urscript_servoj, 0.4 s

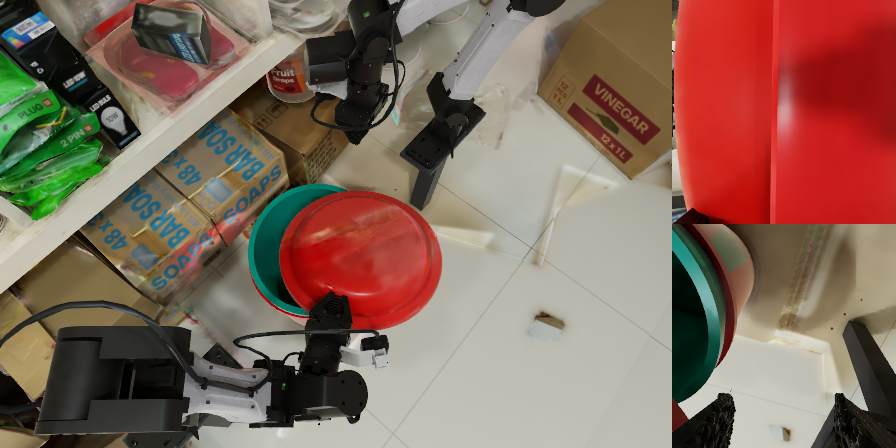R joints 54 72 50 -66 -5 38, 106 -202 416, -5 8 -100, 25 -96 -9, 51. L joints -137 89 18 34 -70 54, -85 77 417, 43 -88 -22, -13 18 -98, 42. Camera -217 237 1163, 27 -31 -91, -75 -66 0
servoj([0.9340, 1.2593, 0.8756, -1.1486, -0.0864, 0.6699]) # right
rq_move(117) # right
servoj([-2.3988, 1.5525, 0.3218, 0.6018, -1.2225, 0.9354]) # left
rq_move(141) # left

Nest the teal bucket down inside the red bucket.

servoj([0.9321, 1.2474, 0.8922, -1.1639, -0.0770, 0.6684]) # right
rq_move(115) # right
servoj([-2.2794, 1.6778, 0.4034, 0.2688, -1.3532, 0.5913]) # left
rq_move(156) # left
